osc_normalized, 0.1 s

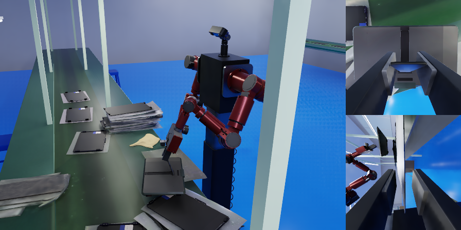R 275 -104 5, 31 94 -13, 0 -14 -99, 22. L 521 409 236, 37 -12 -92, -30 -95 1, 28. Camera 948 1675 935, -32 -88 -34, -94 34 0

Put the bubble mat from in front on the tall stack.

[0.001, -0.002, -0.001, -0.003, -0.012, 0.000, 0.83, 0.000, 0.000, 0.000, 0.000, 0.000, 0.000, 0.77]
